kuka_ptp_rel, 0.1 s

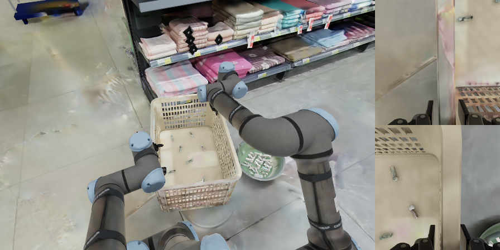R joints -67 -135 -60 -74 90 13, 770 -64 278, 0 0 -100, 17 -99 0, 34. L joints -64 -70 -143 -55 90 16, 325 260 276, 3 1 -100, 17 -99 0, 34. Camera -69 71 1107, 66 5 -75, 6 -100 -1

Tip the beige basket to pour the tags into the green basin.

R: PTP_REL {A1 -0.01, A2 -0.06, A3 -0.09, A4 0.15, A5 0.00, A6 -0.01}
R: GRIP(33.7)
L: PTP_REL {A1 0.05, A2 -0.04, A3 -0.17, A4 0.21, A5 0.00, A6 0.05}
L: GRIP(34.5)
